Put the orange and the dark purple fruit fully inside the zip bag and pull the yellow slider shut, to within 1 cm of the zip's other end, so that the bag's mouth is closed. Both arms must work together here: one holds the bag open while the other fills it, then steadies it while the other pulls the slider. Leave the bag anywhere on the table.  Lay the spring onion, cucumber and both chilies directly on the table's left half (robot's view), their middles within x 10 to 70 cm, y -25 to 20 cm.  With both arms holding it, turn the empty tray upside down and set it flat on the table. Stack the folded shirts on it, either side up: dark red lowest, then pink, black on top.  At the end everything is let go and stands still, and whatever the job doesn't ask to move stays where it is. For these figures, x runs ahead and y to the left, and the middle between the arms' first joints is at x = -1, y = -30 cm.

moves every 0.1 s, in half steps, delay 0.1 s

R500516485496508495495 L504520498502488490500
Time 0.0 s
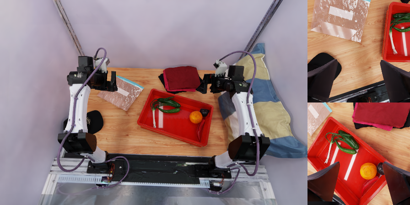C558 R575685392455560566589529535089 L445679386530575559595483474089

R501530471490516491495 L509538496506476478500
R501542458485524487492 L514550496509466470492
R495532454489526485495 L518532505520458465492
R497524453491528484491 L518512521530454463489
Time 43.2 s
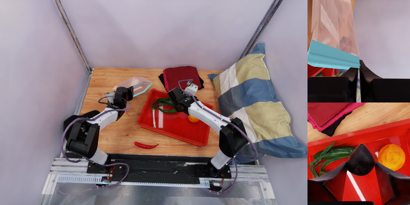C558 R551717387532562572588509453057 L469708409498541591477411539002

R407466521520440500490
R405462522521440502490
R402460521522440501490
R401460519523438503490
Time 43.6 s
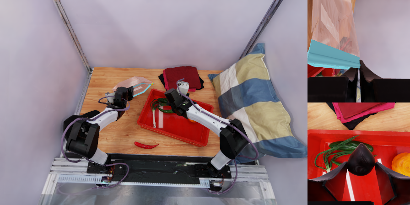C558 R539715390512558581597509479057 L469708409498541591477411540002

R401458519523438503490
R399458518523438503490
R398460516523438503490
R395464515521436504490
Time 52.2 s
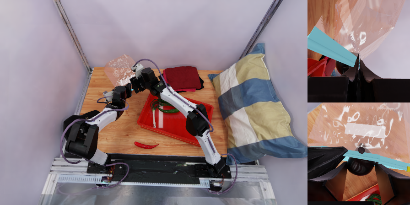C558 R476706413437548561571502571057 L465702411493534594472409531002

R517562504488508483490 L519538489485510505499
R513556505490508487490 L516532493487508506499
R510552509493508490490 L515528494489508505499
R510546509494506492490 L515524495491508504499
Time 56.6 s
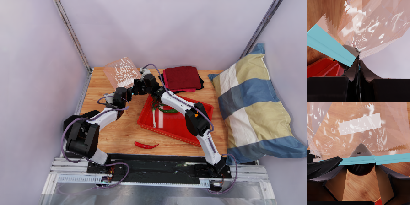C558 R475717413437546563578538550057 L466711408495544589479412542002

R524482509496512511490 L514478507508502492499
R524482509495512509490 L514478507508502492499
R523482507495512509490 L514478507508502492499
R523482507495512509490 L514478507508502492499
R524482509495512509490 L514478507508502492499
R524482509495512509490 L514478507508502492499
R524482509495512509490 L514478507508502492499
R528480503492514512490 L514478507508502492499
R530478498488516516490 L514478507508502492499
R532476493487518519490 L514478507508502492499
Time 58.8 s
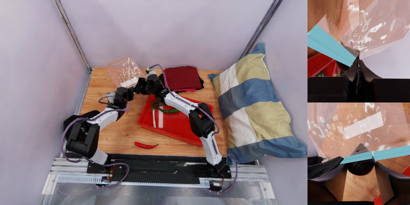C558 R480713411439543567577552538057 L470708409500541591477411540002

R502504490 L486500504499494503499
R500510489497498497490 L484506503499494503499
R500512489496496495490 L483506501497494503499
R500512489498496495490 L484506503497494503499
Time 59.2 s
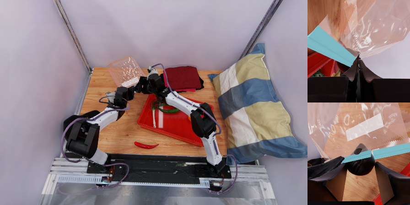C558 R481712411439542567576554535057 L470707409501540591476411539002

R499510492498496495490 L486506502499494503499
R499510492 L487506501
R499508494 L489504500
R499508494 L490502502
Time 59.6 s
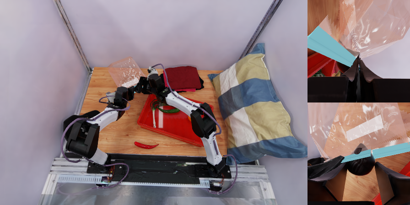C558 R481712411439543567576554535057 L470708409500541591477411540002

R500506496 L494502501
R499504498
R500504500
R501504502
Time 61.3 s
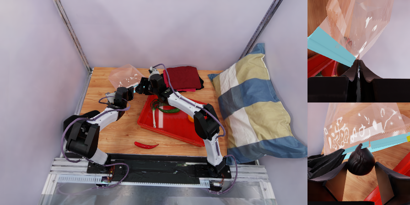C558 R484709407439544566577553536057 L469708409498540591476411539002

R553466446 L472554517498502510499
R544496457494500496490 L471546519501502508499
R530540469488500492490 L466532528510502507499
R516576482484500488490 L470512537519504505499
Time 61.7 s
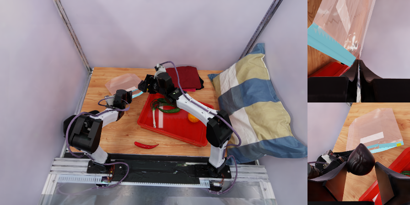C558 R490691400437534569573555540057 L465721409496549587482414547002

R512600488480500485490 L475494537523502503499
R510598489480500485490 L471508539520502506499
R509594490480500485490 L471508539521504508499
R509592490480500485490 L476496539522504506499
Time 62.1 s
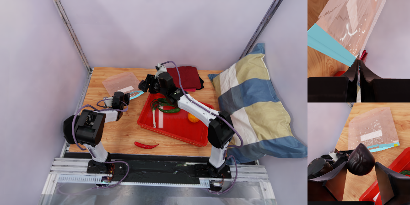C558 R490691400437534569573555540057 L460730411495548587486413547002

R509586490483500486490 L470510537521502508499
R506572493484500489490 L472512536523502507499
R505554496488500492490 L480500535522502506499
R502530499493500494490 L484504529520502506499
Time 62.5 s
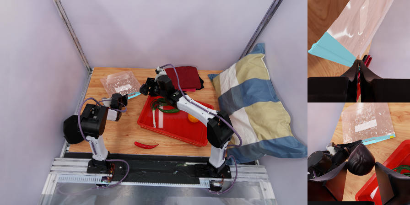C558 R491700399438541567576554537057 L455739414494547588491412547002

R499506498 L492498526520502506499
R497492499 L496508521519502509499
R497490499 L496526515515502509499
R498488501 L493520510510500509499
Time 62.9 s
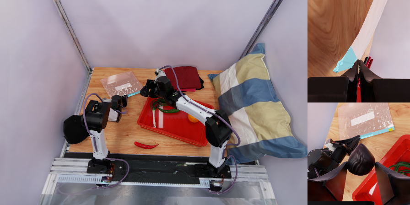C558 R492704398440545566577553535057 L455743417494541591492409541002

R496490502 L493516503505500511499
R498490501 L491510500500500511531
R498490501 L490508498498500510532
R498490501 L491506500499498507526
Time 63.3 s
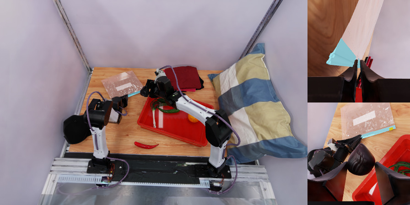C558 R492704398440545566577553535057 L455745418495539592495408539018

R498490501 L492490506
R498490501 L492488508
R499490503 L492488508
R499490503 L492488508
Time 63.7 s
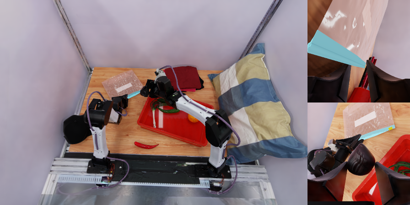C558 R492704398440545566577553535057 L455747417494540592497408540032

R499490503 L494490487504494500500
R498490501 L499492468502492499500
R498490501 L503492466502492499500
R498490501 L502494460501492497500
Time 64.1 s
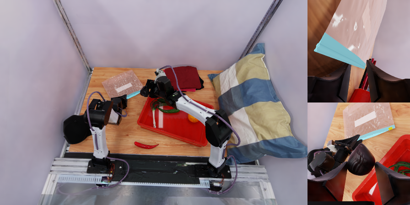C558 R492704398440545566577553535057 L452746415491539592497408539032

R499490503 L506496460501494497500
R499492503 L509496457500494496500
R498494501 L510492469502496495500
L508494474
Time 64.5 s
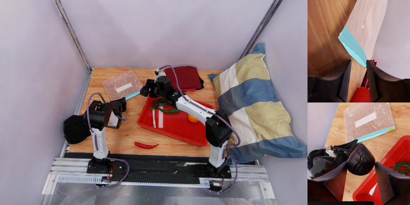C558 R492703399439544566577553535057 L451747410486539591497408539032

L504496479502498495500
L501496478
L501498478500498496500
L499500478
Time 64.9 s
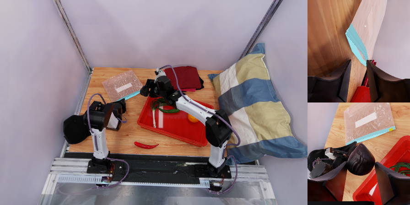C558 R492703399439544566577553535057 L450747408485538591496407537032

L498502477498498495500
L500502480
L504502483
L505502487
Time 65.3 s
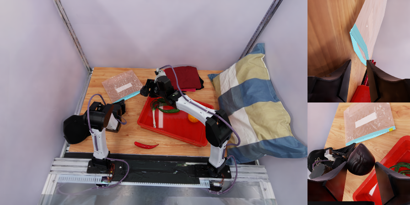C558 R492703399439544566577553535057 L450747406484537591495407537032

L506502489
L509502490
L509502490
L507502490
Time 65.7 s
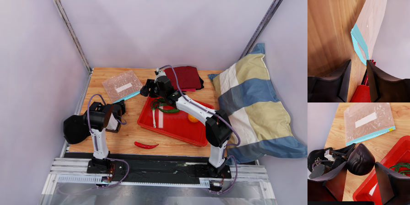C558 R492703399439544566577553535057 L450747405484537591495407537032

L502500495
L504500498
hold
hold
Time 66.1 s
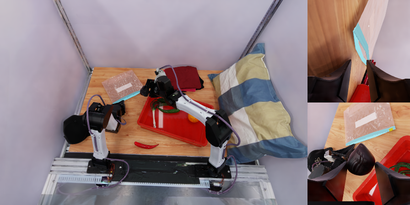C558 R492703399439544566577553535056 L450747404484539591493408538032

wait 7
L505500511
L504500520
L504500529
L504500538
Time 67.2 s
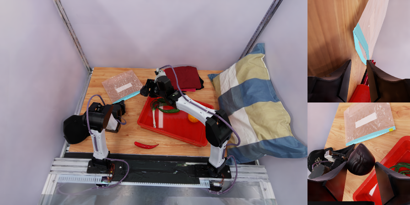C558 R492703399439544566577553535056 L450747405484539591493408539032

L501498541
L500498544
L496498545505500502500
L495498548
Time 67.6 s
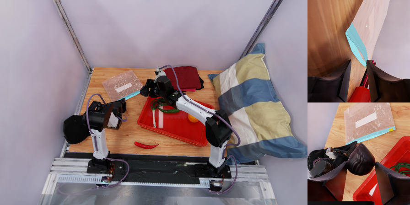C558 R492703399439544566577553535056 L451747409485540590493409540032

L491498559
L487498569
L483498556
L486498537
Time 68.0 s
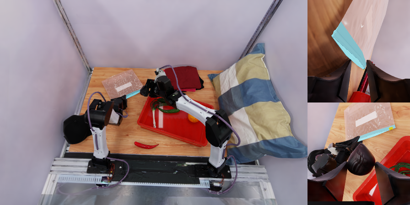C558 R492703399439544566577553535056 L452747417486540591493408539032

L488500516503500503468
L490500513503500503468
L491496515505500502480
L490500513
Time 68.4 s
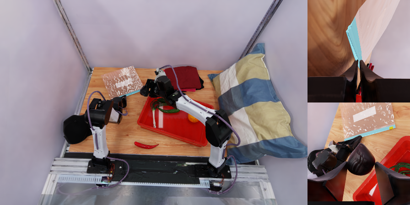C558 R492703399439544566577553535056 L451747419486540591493408539004

L491502510
L492504508
L493478503505498498498
L496450500512496493498
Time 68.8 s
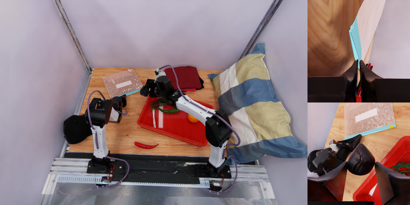C558 R492703399439544566577553535056 L451746420487538592493408537003

L498426496516494486498
L504402494522494481498
R502500499500500500460 L521384482517494479498
R502500499500500500460 L536380473508494479498
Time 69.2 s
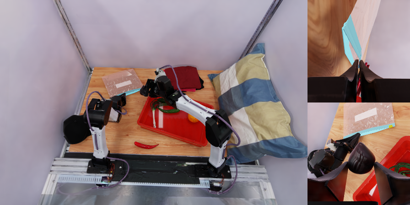C558 R492703399439544566577553535053 L451741420487535593491406534003

R502500499500500500460 L549382463500494480498
R500500500500500500460 L562392457494496481498
L562408453487496481498
L557418455484494483498
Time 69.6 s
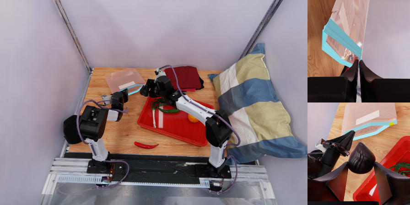C558 R492703399439544566577553535052 L458724416489534594486406532003

L554412459484492483498
L553408457486492482498
L534432468489492485498
L513460475493490488498
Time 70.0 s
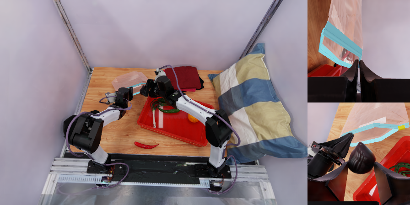C558 R492703399439544566577553535052 L468712411492541591482410539003

L495486485496490491498
L493490490499490492498
L499478494505492491498
L500474496507492490498
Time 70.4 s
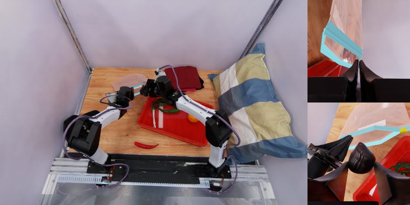C558 R492703399439544566577553535052 L468712409491545589481412543003

L500472496508494492498
L501474497506496493498
L502480499505498496498
L502490499
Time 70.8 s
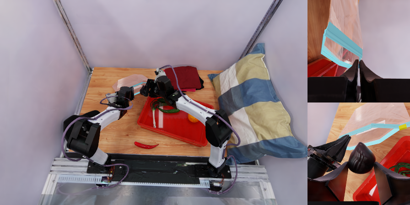C558 R492703399439544566577553535052 L468709409489544589477412541003

hold
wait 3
R489512514495502504490
R475526528491504510490
R465536544489506514490
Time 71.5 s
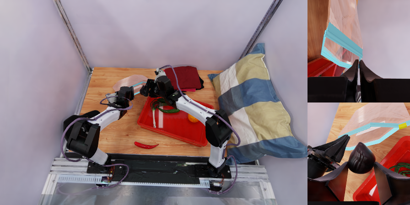C558 R492702399439544566577553535052 L468708409489544589476412540003

R454550555487508515490
R459556555487506510490
R464552547490504507490
R475532533493500505490
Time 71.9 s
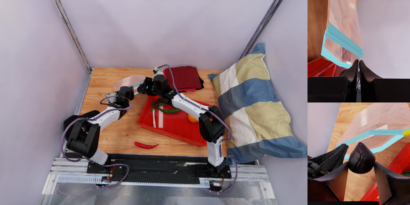C558 R487707405440543567575558530052 L468708409489543589476411540003

R476524530
R477522528
R477526532
R482530528 L508506499
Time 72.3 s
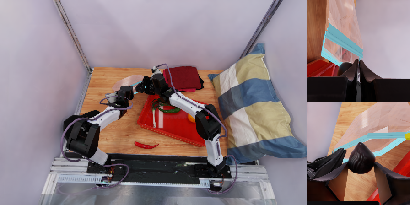C558 R484708408438542566574560531052 L467707409486542590476411539003

R485532526 L512508497499508498498
R488532527 L514508496499508498499
R486532528 L512506497499508498499
R488536532 L514508496499508498499
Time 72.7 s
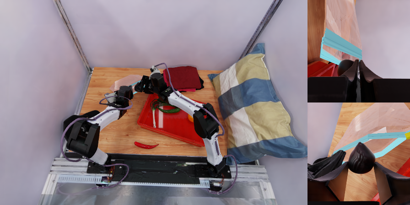C558 R482709410437542566573561531052 L466707410485542590476411538002

R488538532 L515508495497508499499
R491536528 L517508495497508499499
R493534525497504497490 L517508495497508499499
R496532521497504497490 L515508495497508499499
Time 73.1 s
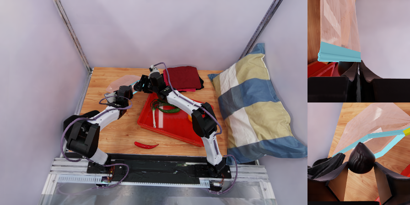C558 R481710412437542565573561531052 L466707410486542590476411538002

R498532521497504499490 L515508495497508499499
R495532519 L513510494498506501499
R495532519 L511510495
R495528518 L511508495
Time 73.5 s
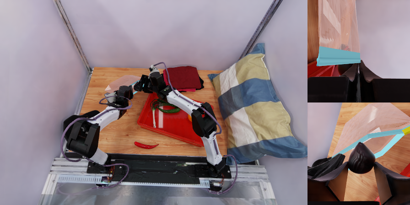C558 R481711412437543565573561531052 L466708410487542590476411538001

R498520516 L510502498
R502510514 L509498500
R502508514 L507496501
R501506513 L505496502
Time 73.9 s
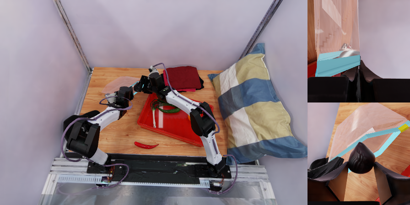C558 R481713413438544565574561530052 L468709409489543590477411540002

R499498507 L493498503
R495482498 L457502510500482504500
R494472496 L455502511500482504500
R496472495 L457502510500482504500
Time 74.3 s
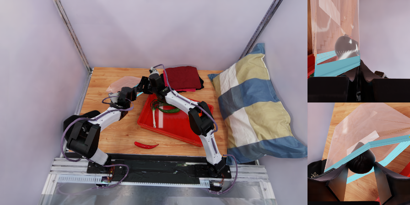C558 R481717415440545566575560528052 L474708408497543590478412541001

R497474497 L464502507498484505500
R498480496 L469502505500486504500
R502486495 L476502504500488504500
R501490493 L482500504499490503500
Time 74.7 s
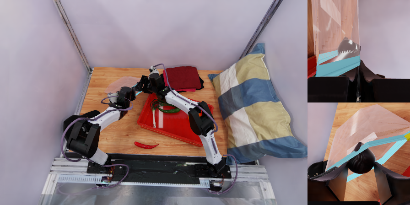C558 R481716415439543567574560529052 L471708408494543590477411541001

R501490493 L486500504499494503500
R501490493 L493498503
R502490495 L499496503
R502492495 L503496501
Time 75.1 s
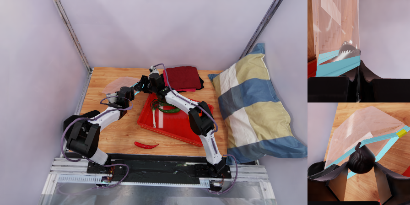C558 R481715415439543567574561529052 L469709409490543590478411540001

R502496495 L504498500
R502500495 L504500500
R501502497 L505502498
R501504497 L504502498
